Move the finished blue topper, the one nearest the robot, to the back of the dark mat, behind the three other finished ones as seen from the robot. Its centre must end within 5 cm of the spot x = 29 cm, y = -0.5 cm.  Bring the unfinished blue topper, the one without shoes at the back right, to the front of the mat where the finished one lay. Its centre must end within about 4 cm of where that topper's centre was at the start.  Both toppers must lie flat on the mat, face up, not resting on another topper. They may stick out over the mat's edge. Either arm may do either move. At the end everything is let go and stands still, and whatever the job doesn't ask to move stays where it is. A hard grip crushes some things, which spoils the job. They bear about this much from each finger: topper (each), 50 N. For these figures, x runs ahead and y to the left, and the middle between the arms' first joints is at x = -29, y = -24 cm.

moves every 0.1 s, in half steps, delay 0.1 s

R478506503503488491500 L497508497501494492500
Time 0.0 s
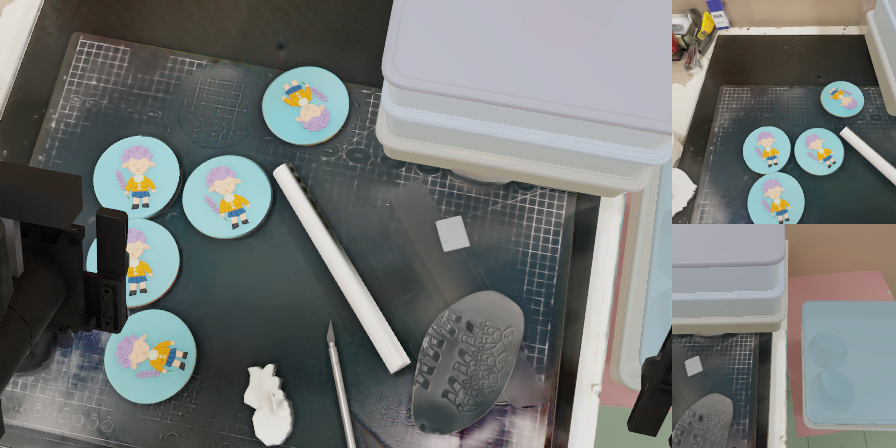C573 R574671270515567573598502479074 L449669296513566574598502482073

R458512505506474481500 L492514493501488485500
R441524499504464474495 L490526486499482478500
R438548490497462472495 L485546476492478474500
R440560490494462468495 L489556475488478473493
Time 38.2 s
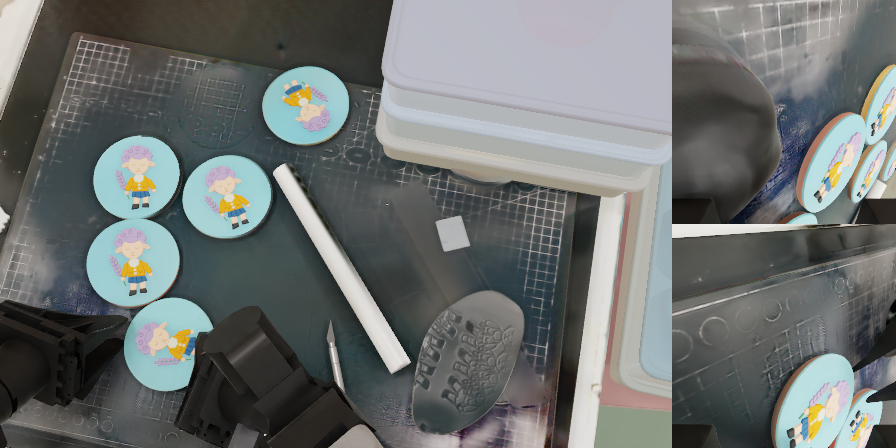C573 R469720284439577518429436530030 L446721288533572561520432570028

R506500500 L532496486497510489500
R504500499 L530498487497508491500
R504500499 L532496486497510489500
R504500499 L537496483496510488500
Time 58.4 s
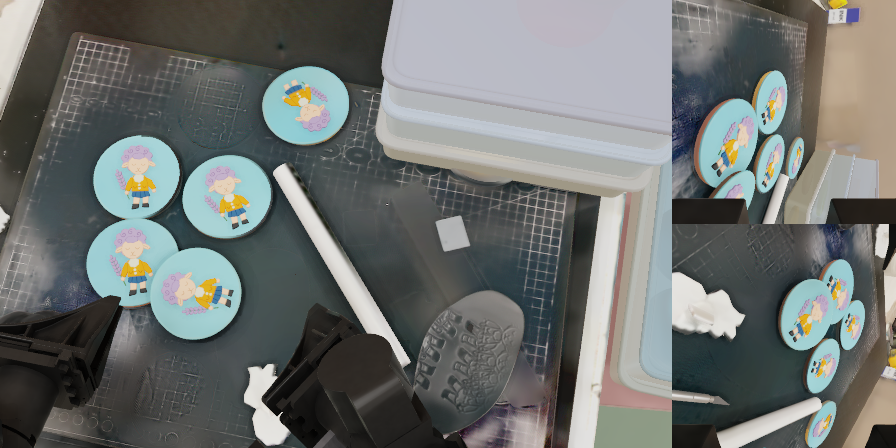C573 R496701285448571547448430548030 L448700291519542589505409542014

R422550488494484498500 L487530470489502507500
R422552499496488499500 L487530470490502505505
R420552511498490499500 L487532468490502505505
R425544517499494502500 L489532469490502505500
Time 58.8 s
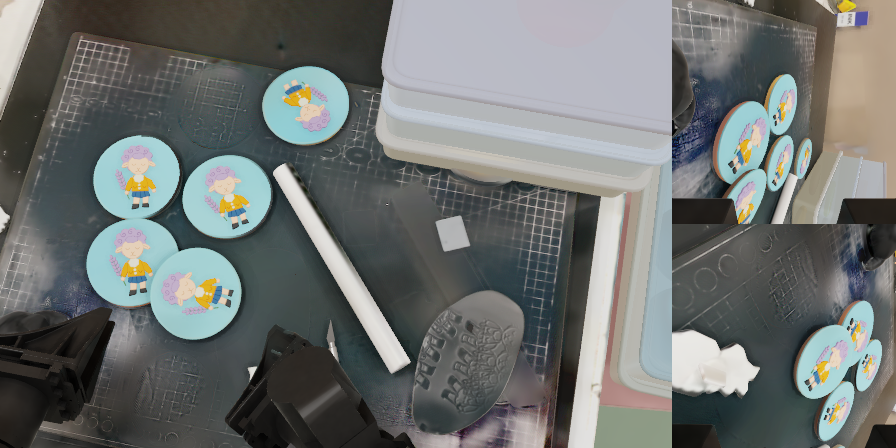C573 R486710284446573541443432546030 L446701287518545587506411545021

R439536519 L488532466490502505505
R450530523 L484532465487502506505
R456524525 L489530471490502505500
R458522524 L496524482494502504500
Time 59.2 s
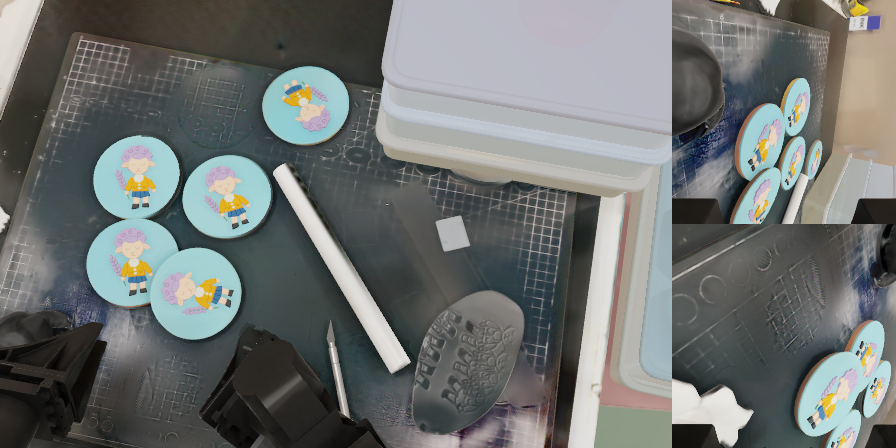C573 R480717286446573541442432545030 L444703284517549585506413549026

R459516520 L498522487494502504500
R458510518 L498524487492502504500
R458506518 L497524489495502503500
R458504520 L497520489
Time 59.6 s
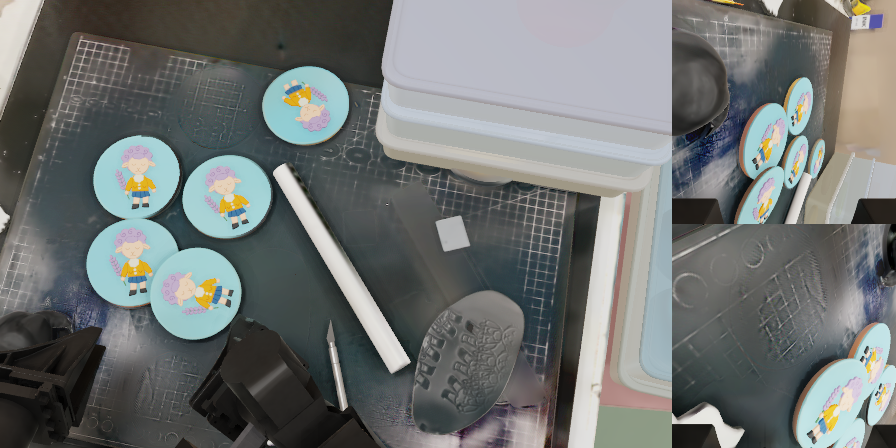C573 R477719288446573541442432545030 L444703283518549585507413549026

R458504518 L499520491
R460504518 L499512496
R461506514 L498506499
R462508513
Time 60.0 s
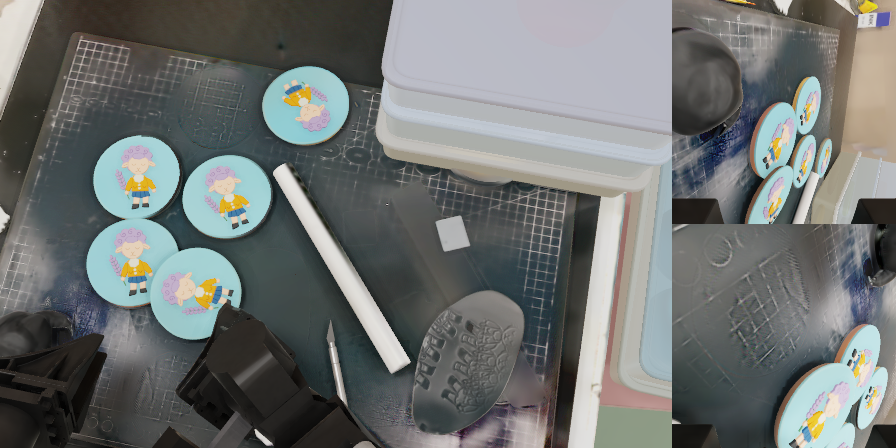C573 R474718292445572542443431544030 L444705282518551584508414550026

R465512511
R465512511
R467512510
R468514508
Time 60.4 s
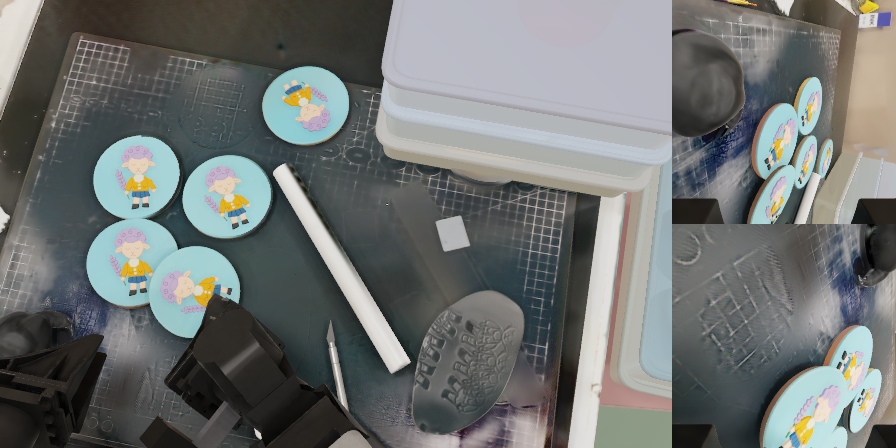C573 R471717294445572542443430544030 L444706282518551584508414550026

R472514503
R474514502
R482506496
R486496491
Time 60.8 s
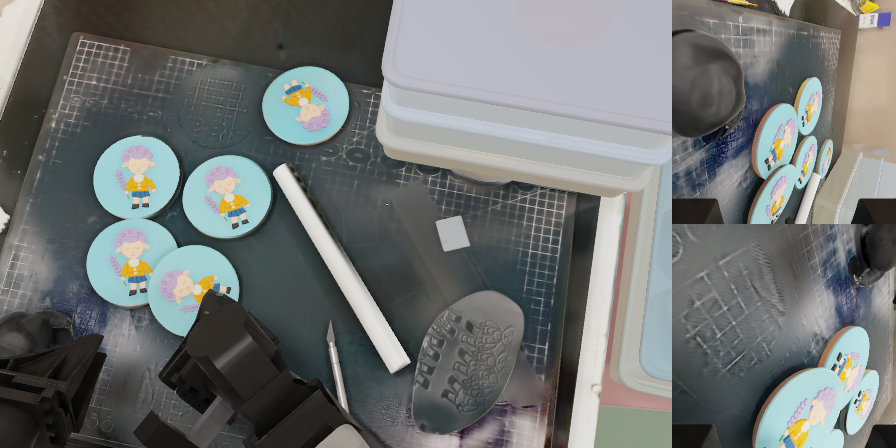C573 R471717294445572542443431544030 L444706282518551584508414550026

R499470483
R511444474
R504444480
R524446491503504505500
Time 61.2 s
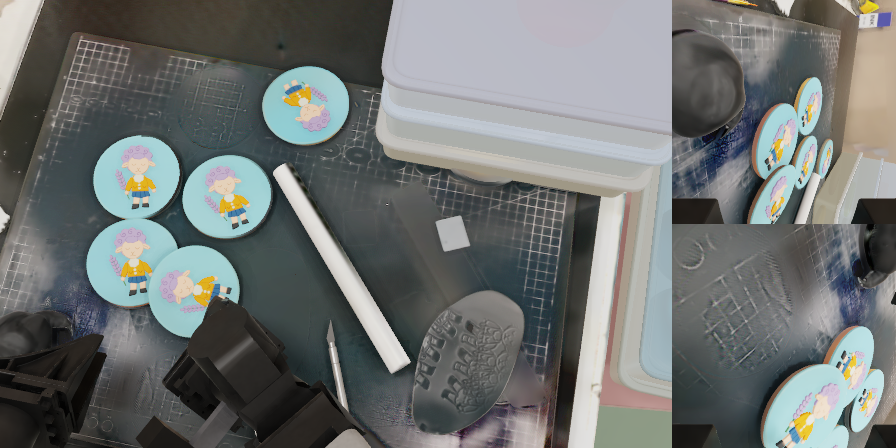C573 R473712292446573541442432545029 L444706282518551584508414550026

R551464494499508502500
R572476493498512499500
R584474501498516499500
R583468503499516502500
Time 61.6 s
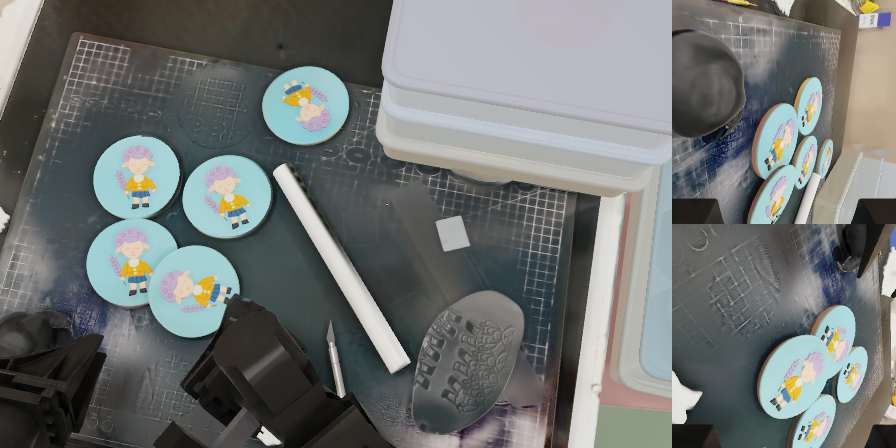C573 R482707291448572545445431548029 L444706282518551584508414550026

R580466501499516502500
R578468499499514502500
R579470497499514502500
R579472497497514501500
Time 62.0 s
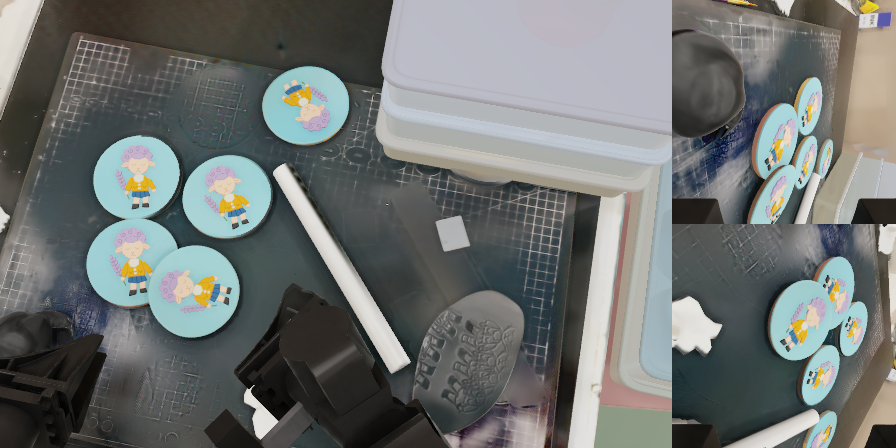C573 R496700292451571551451430552029 L444706282518551584508414550026

R578472499497514501500
R577472498499512502500
R569476496499510502500
R544484494
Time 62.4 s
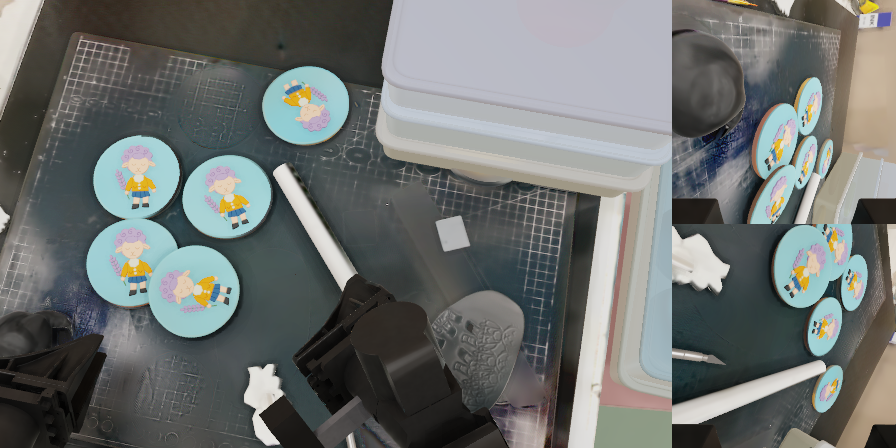C573 R511695293457571556457429556029 L444706282518551584508414550026

R534488494497502501500
R528492492497502501500
R530492493
R525492494497502501500
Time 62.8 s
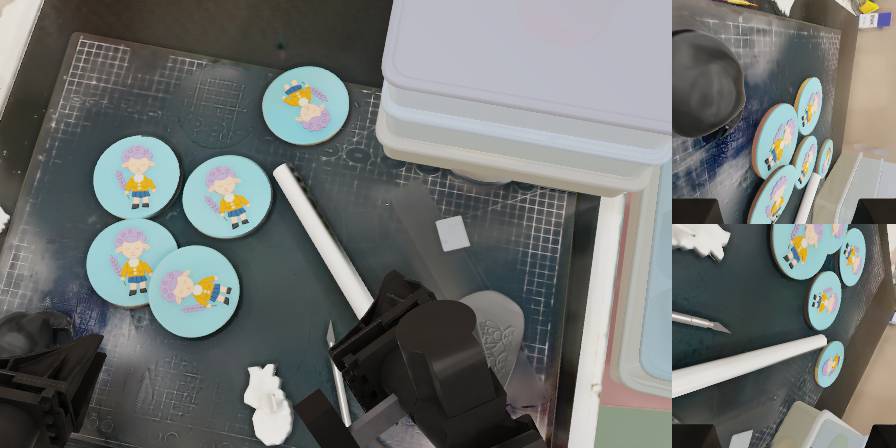C573 R518692293459570558460429558029 L444706282518551584508414550026

R519494494
R513498494
R513500494496498501500
R511500493
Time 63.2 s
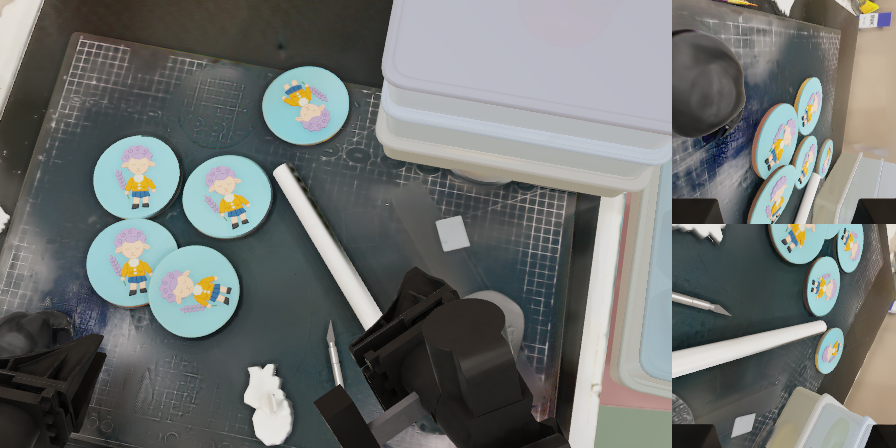C573 R522691293460570559461429559029 L444706282518551584508414550026

R510496495497500501500
R510494495
R504496495
R500500494
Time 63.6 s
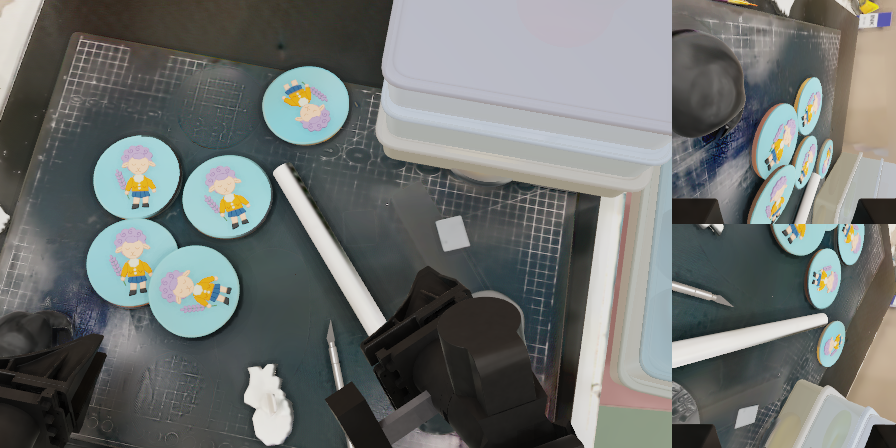C573 R524690294461570560463428559029 L444706282518551584508414550026

R496504492
R496504494
R496504494
R495502496
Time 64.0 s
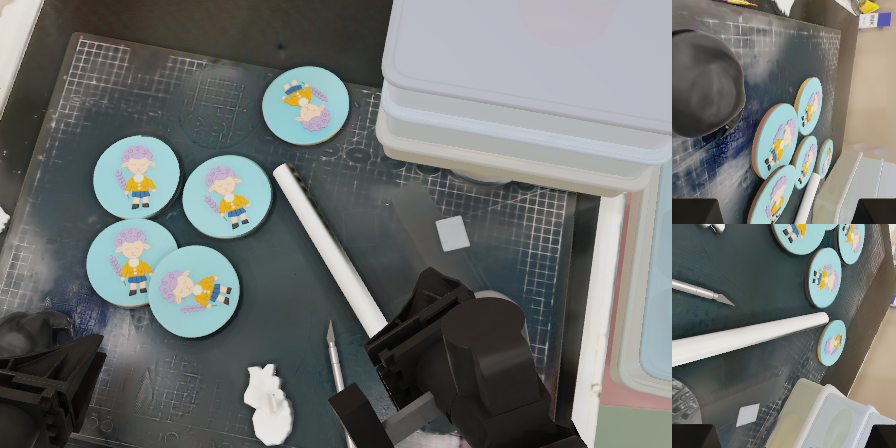C573 R524690293461570559462429559029 L444706282518551584508414550026

R497500497
hold
hold
hold
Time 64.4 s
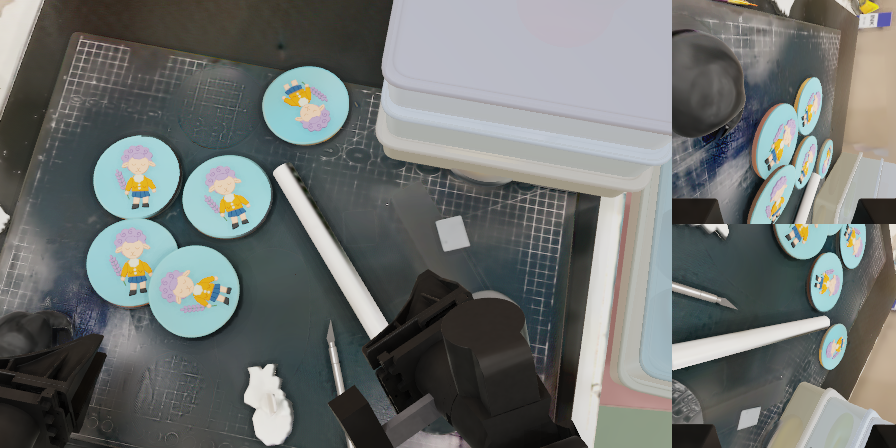C573 R523690293460571558462429559029 L444706282518551584508414550026

hold
R472510495500490500500
R445522488500480500500
R427532484500474500500
R410540478500470500500
R406550479498468499500
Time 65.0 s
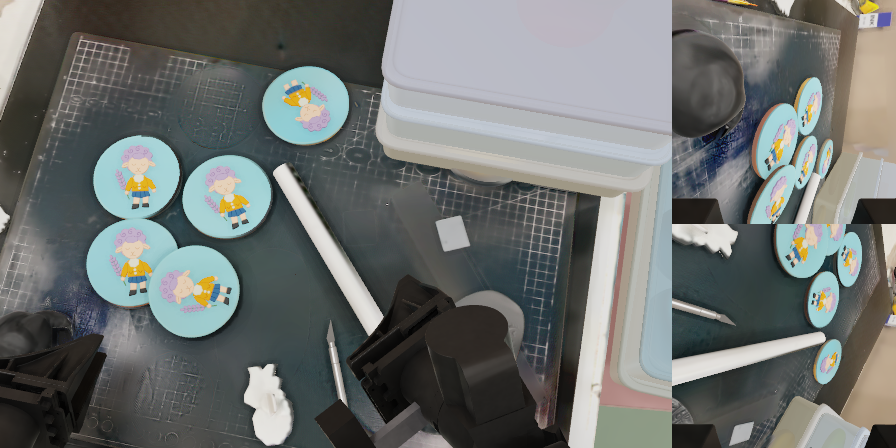C573 R515691291453568556457427553029 L444706282518551584508414550026

R412558479494468498500
R413562477494468498500
R411558476496468499500
R411556476497468497500
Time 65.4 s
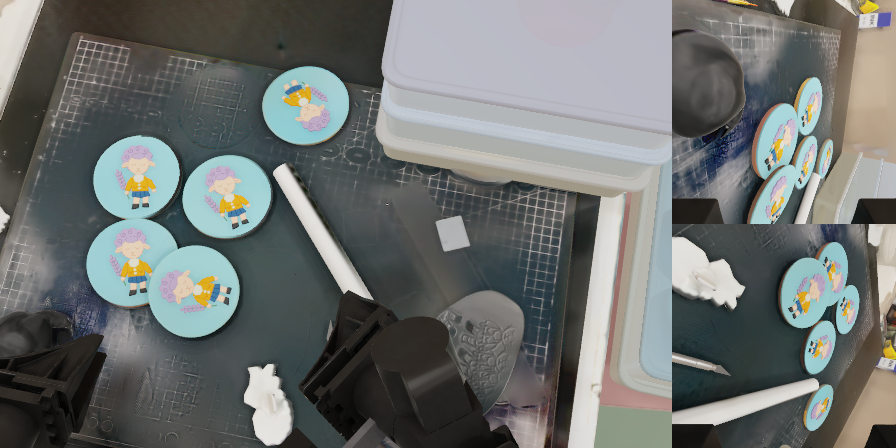C573 R502696288445568548449427546029 L444706282518551584508414550026

R411560476497468497500
R410560480497466497500
R415554484498468499500
R415554497500474500500
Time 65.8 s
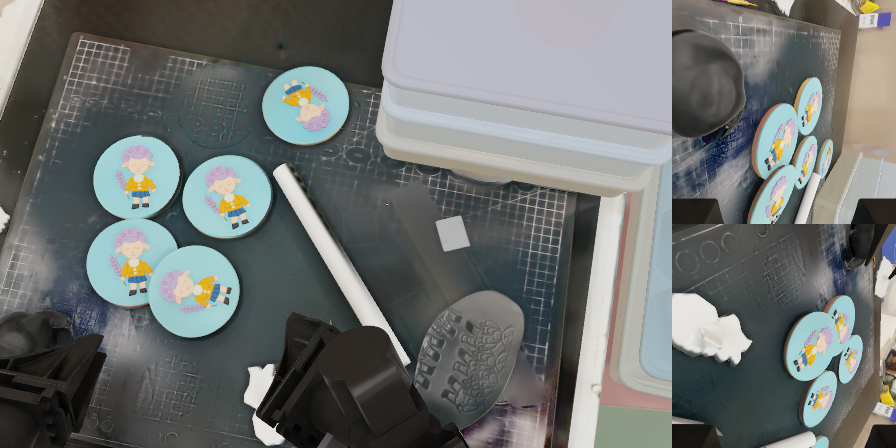C573 R491705284439570536441429539029 L444706282518551584508414550026

R417544508501482503500
R422540514501486503500
R438522515503490503500
R449518519505494504500
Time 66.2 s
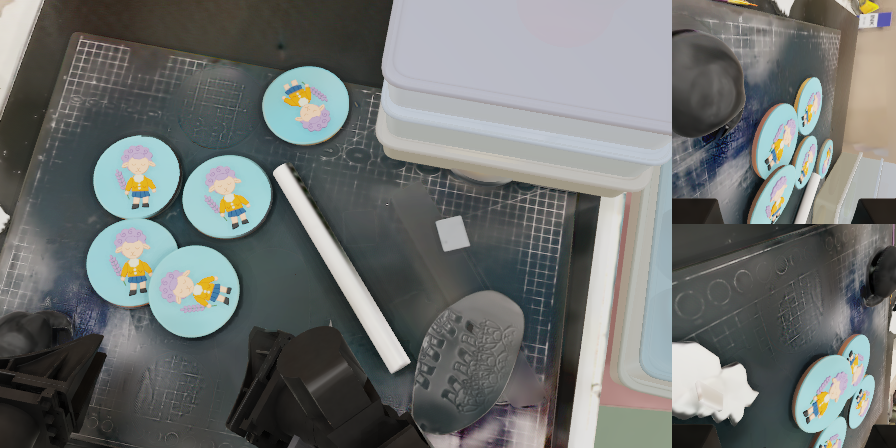C573 R482713284437571531438430535029 L444706282518551584508414550026

R455516521505496504500
R459518520
R463518517
R465514518
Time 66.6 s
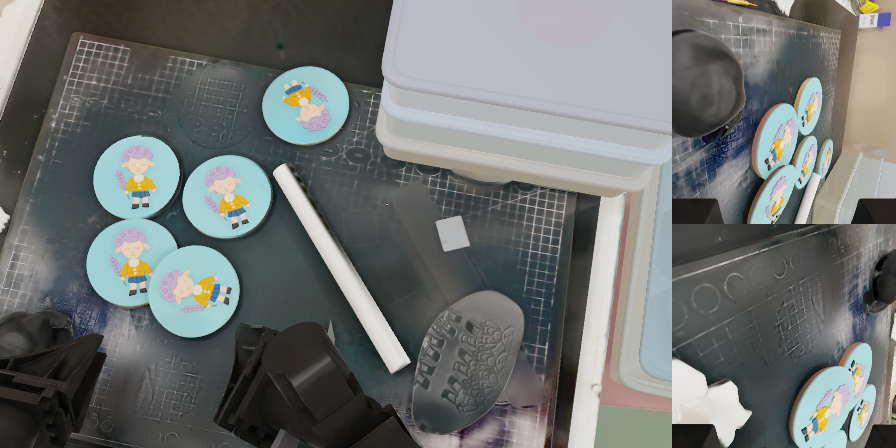C573 R479716286436570531438429534029 L444706282518551584508414550026

R464512520
R467508516
R467510516
R467510516
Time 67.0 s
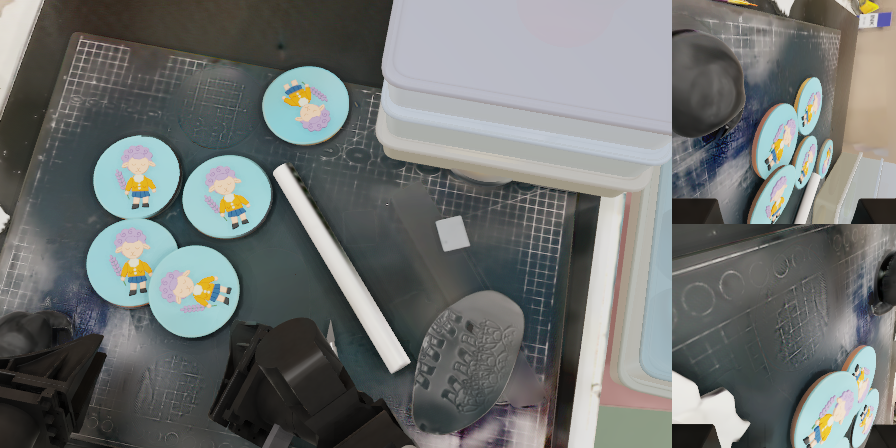C573 R477718287436570530438429533029 L444706282518551584508414550026

R467508516
R470506515
R470504515
R472502514
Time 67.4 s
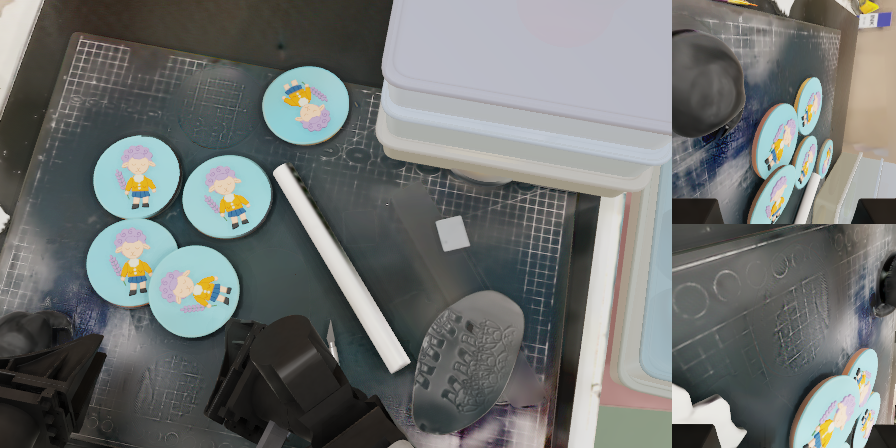C573 R476719288435570530438429533029 L444706282518551584508414550026

R475504513
R475504511
R475504511
R477502511
R484502509
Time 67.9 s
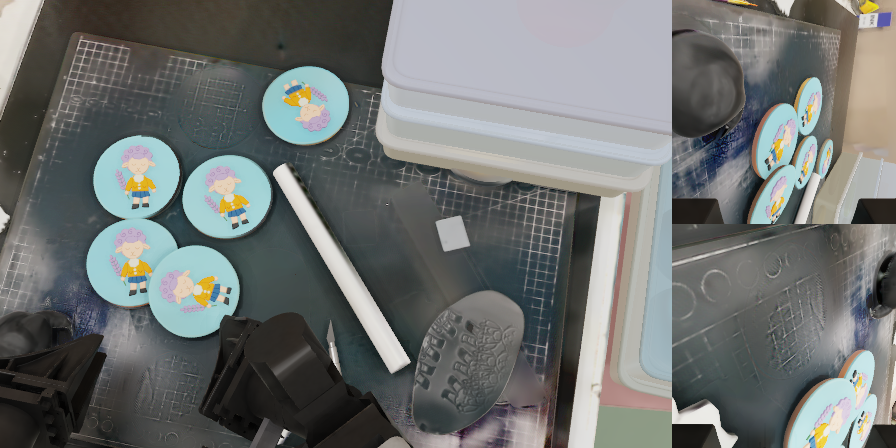C573 R474719288435569530438428531029 L444706282518551584508414550026

R494502506
R498502506
hold
hold
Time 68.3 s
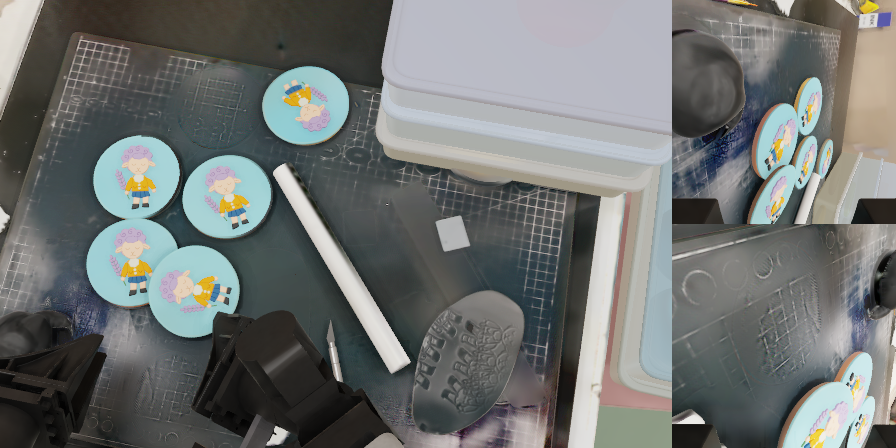C573 R473719289435569531439428532029 L444706282518551584508414550026

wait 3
R497498501
R495498503
R490498505
R490500505
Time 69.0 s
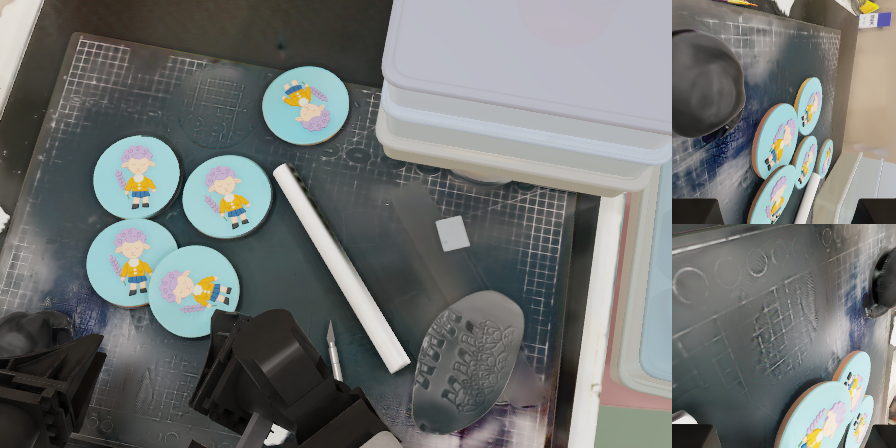C573 R472718290434569532439427531029 L444706282518551584508414550026

R490502505
R490504505
R490506505
R490506505
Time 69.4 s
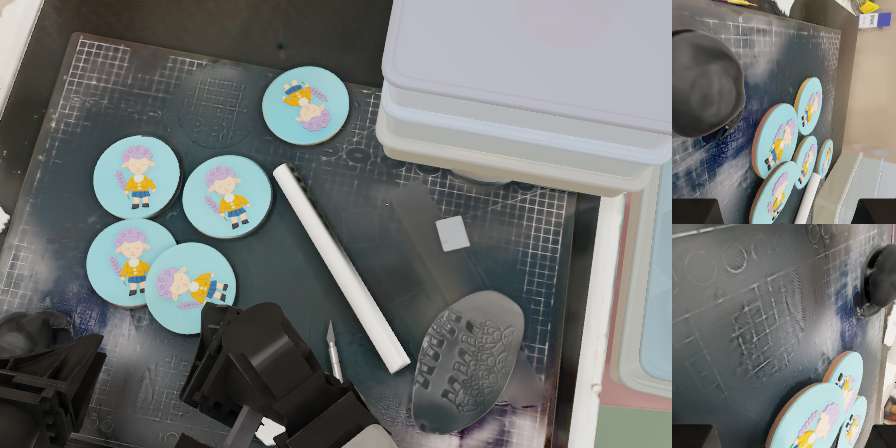C573 R469718292434568532439427531029 L444706282518551584508414550026

R493506502
R495506503
R493508502
R496506501
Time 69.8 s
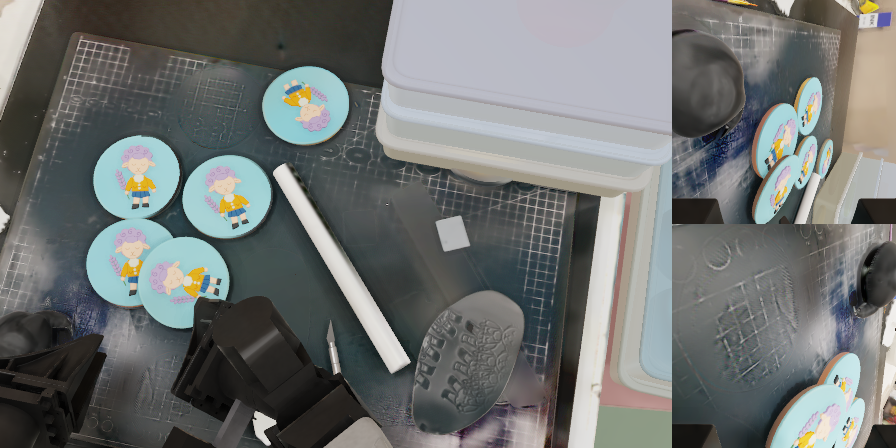C573 R468718293434568532439427531029 L444706282518551584508414550026

R499506497
R502506494
R502506494
R504506495
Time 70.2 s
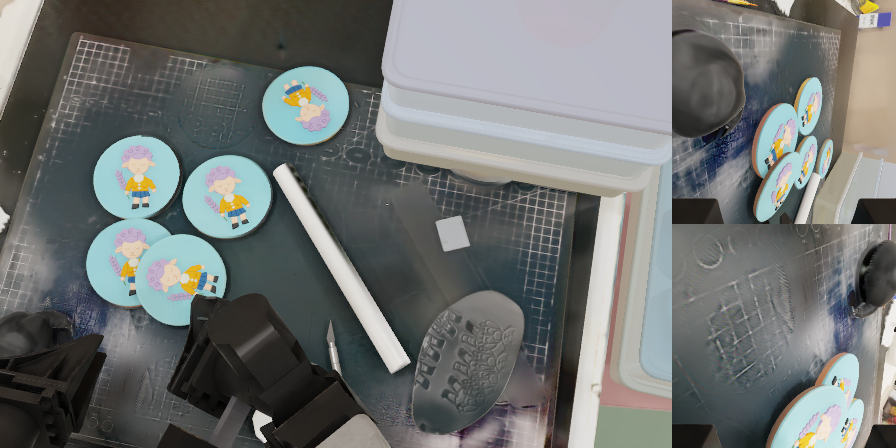C573 R467718293434568532439427531029 L444706282518551584508414550026

R503506497
R503504499
hold
hold
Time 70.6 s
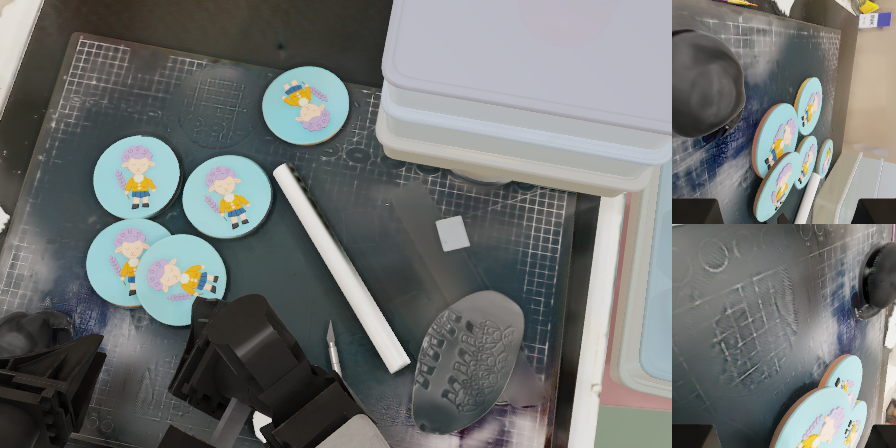C573 R468719293435569531439428532029 L444706282518551584508414550026

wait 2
R506500496 L508508503500498500500
R511498493 L514516503500496500500
R516486489 L516528503498492499500
R524472485 L518534502496490499500
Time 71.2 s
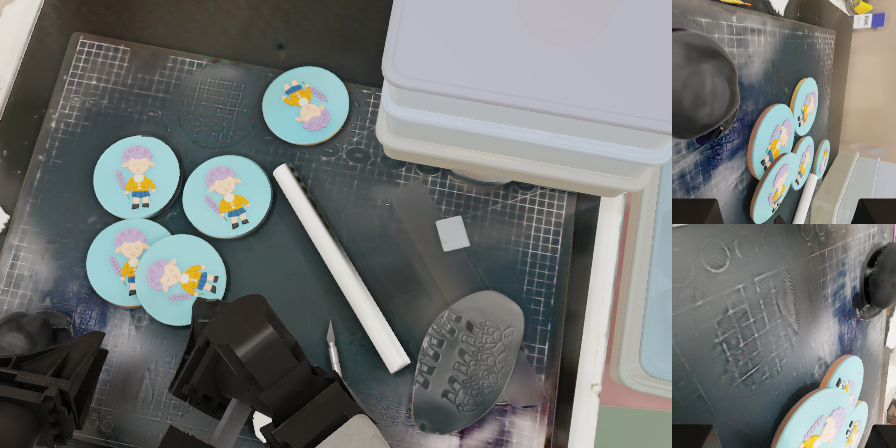C573 R468719293435569531439428532029 L445706283518549586509413548026

R532446479 L516534503496488499500
R535416476 L513534504496486499500
R553412486505508504500 L508534509496488499500
R575426496507516504500 L503534511494490500500
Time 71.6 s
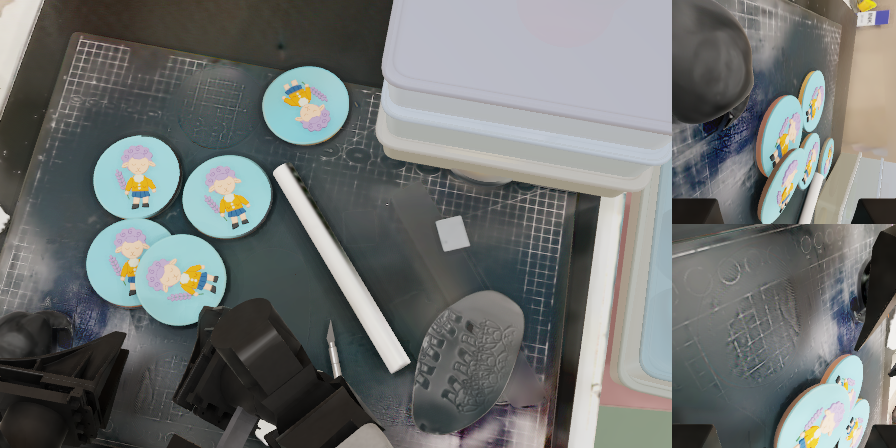C573 R471711290436570531438429533029 L449711284516548586507412547026

R593454500502522501500 L500534513494492500500
R606472500499526497500 L503530511496496501500
R606472500499528497500 L505528510
R603466501500528500500 L506526506
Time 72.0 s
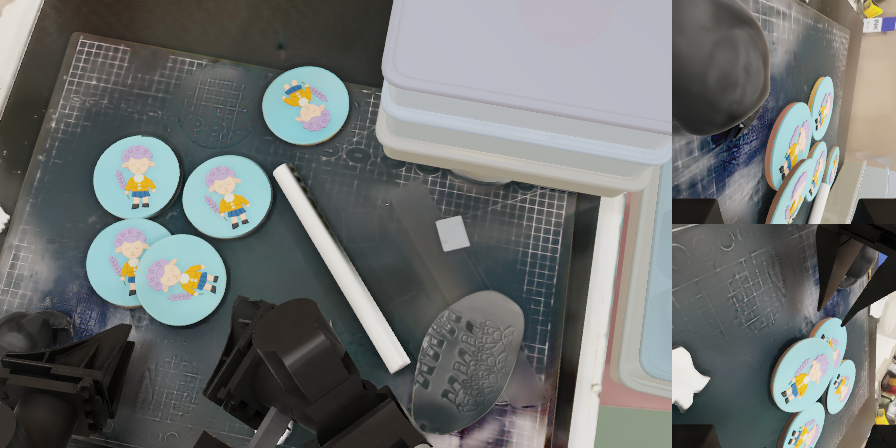C573 R483705291439570538442429539029 L449715286514549586506413548026

R601460500502530501500 L506522506
R604462499500530500500 L506520506
R602468496501530498500 L506518506
R602470498501530498500 L508516509
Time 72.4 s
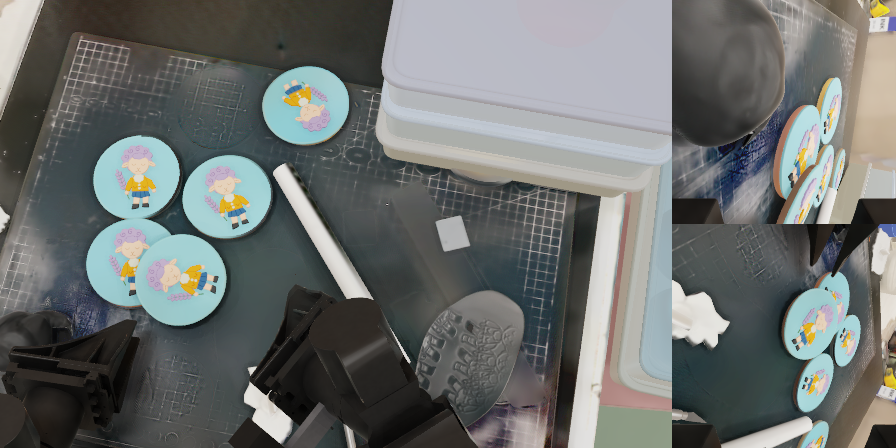C573 R497699292445570546448428547029 L449718288514549586506413549026

R602470496501530498500 L508512509
R601472496498528499500 L507510511
R574480493500520500500 L505504510
R564484492500518500500 L505500510
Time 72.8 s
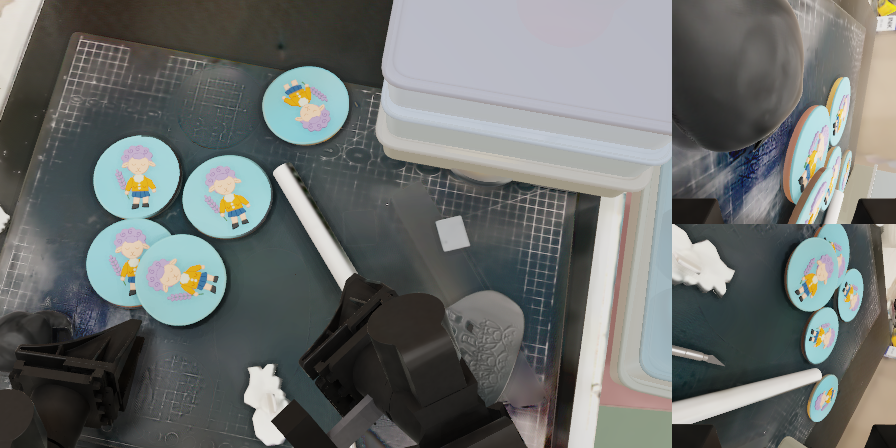C573 R510694294452570553454429553029 L449720288514551585506414550026

R557488487500516500500 L504498512
R559490488500516500500 L506498513
R554488489500514500500 L506500513
R549492487498512499500 L504500512
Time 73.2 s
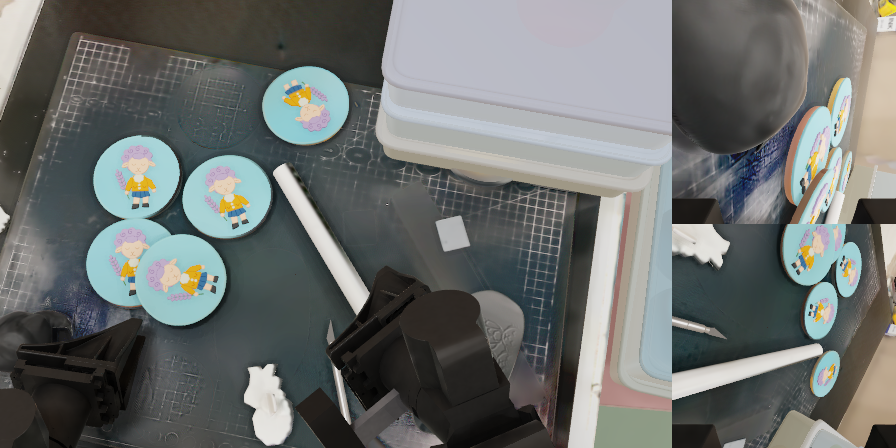C573 R516692294455570555458429556029 L450720288514550586505413550026

R542494487498510499500 L504500512
R537490489503510499500 L504500512
R535488489503510499500 L504500512
R535488489502510501500 L504502512
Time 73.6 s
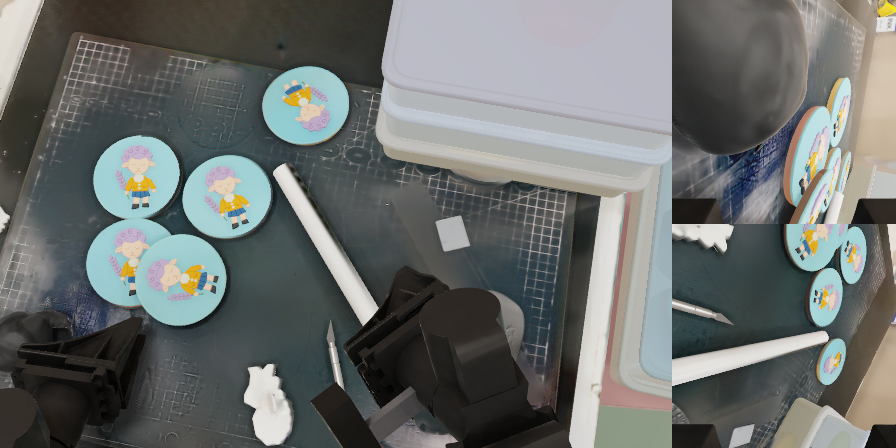C573 R519691294457571556459429558029 L450720289514550586505413549026

R532492487502508501500 L505502516
R527494488502506501500 L505504516
R522496486 L503504511
R520498485 L500504506
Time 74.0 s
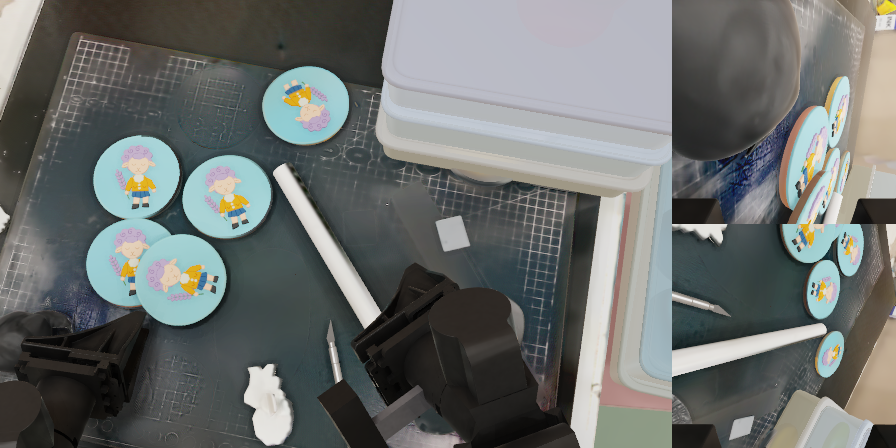C573 R521691294458571557460429558029 L451720291514549586505413549025

R520498485 L499504504
R520498485 L499504504
R516498491 L499504504
R508500494 L499504502
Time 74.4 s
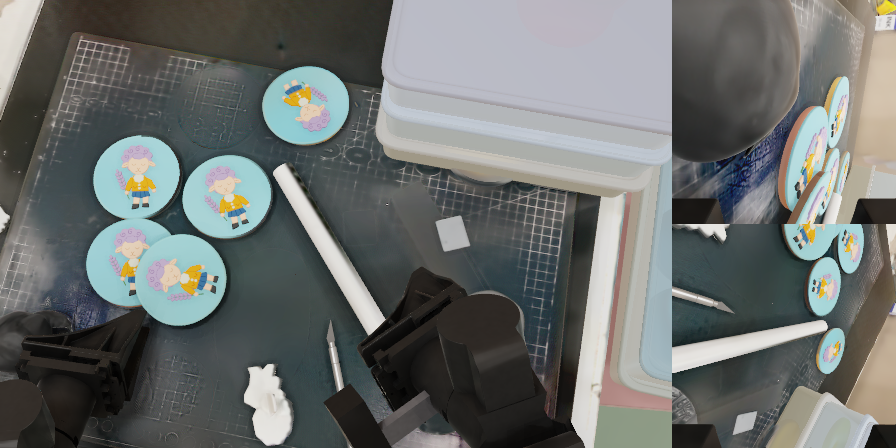C573 R523690293459570558461429559029 L451720291514549586505413549025

R503504497
hold
hold
hold
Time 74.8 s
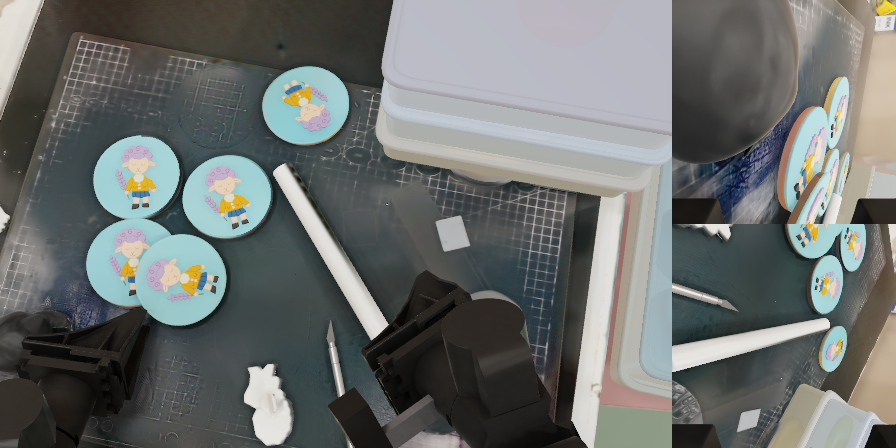C573 R523691293459571558461429559029 L451720291514549586505413549025

hold
hold
L500502506502498501500
L499502510
L500502513502496501500
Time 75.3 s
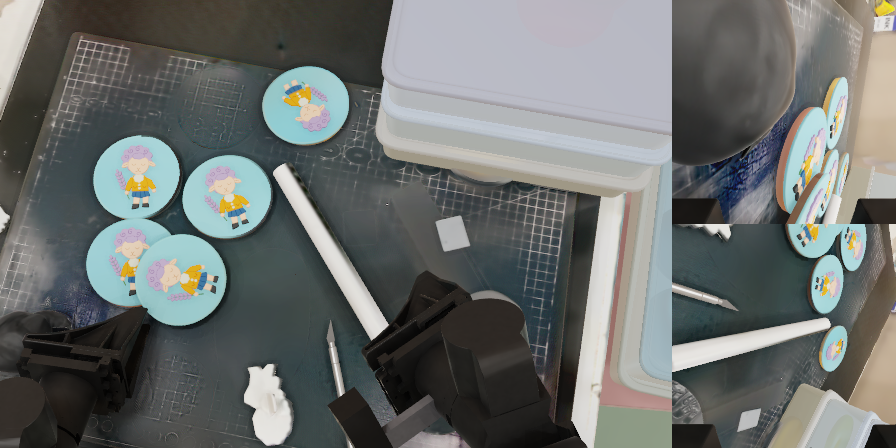C573 R523691293459571558461429559029 L451720292513548586505413548025

L500502513503494499500
L501502515504492499500
L501502515504492499500
L500500513503492499500
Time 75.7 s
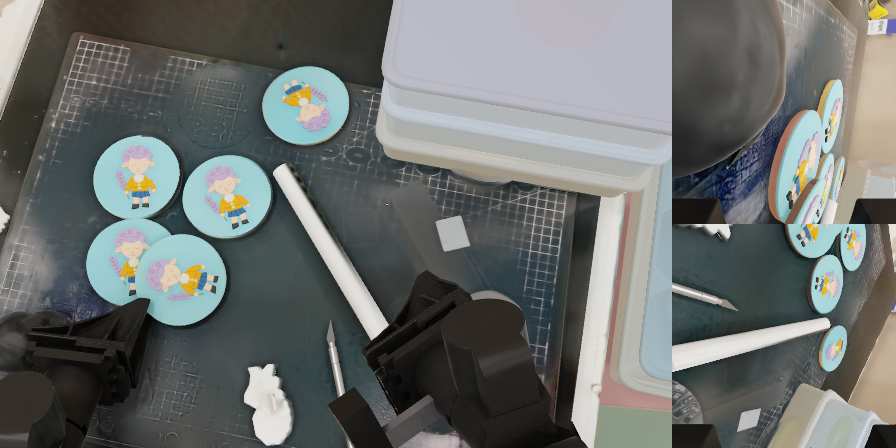C573 R523691293459571558461429559029 L451720295511546588504411546024

L499500510501494498500
L499500508
L499500504
hold
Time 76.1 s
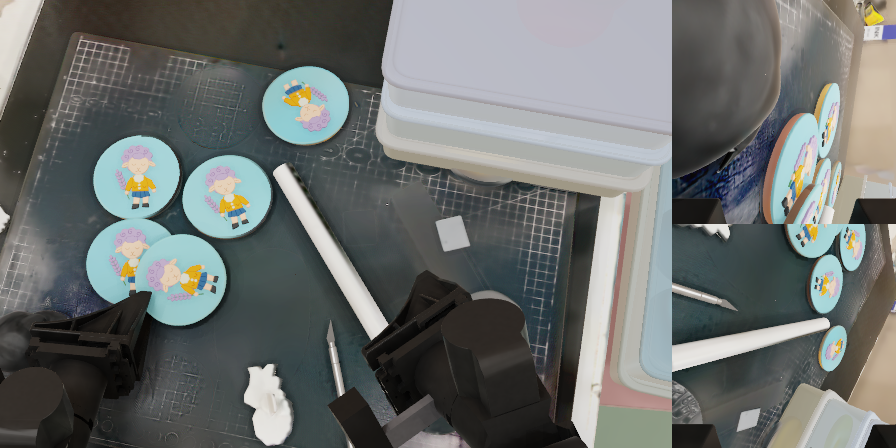C573 R523691293459570558461429559029 L451720296509546589503411546024

hold
hold
L501498503501498498496
L503498505
L503496505500500500489
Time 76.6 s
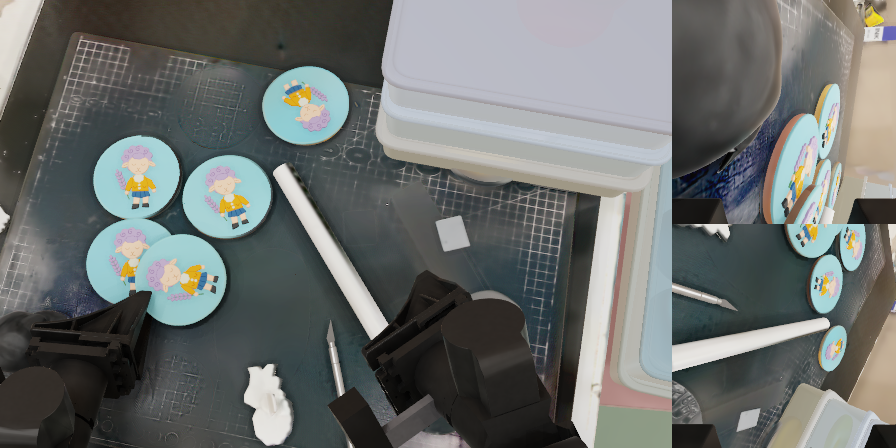C573 R523691293459570558461429559029 L451721296508546588503411546018

L504488508503500499494
L506482508503500499490
L505478504503500499491
L505466504504502499486
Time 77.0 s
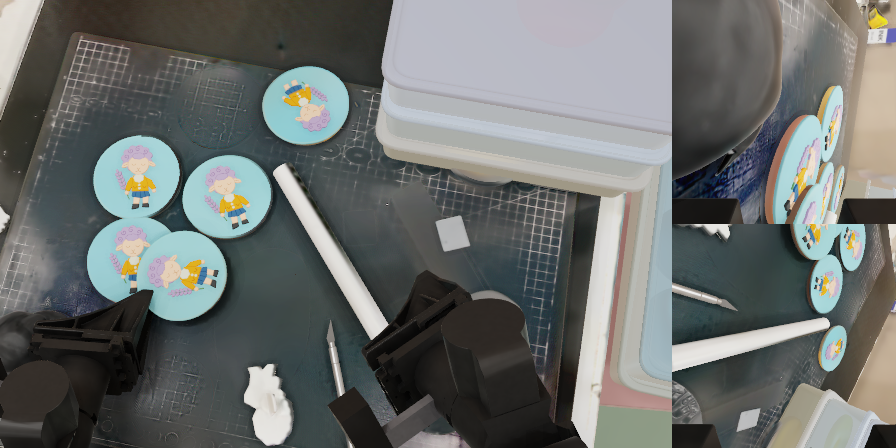C573 R523691293459570558461429559029 L452721297507548588503412548015

L505456504505502497486
L504434506516502497486
L506416508527502496490
L504402506527502496489
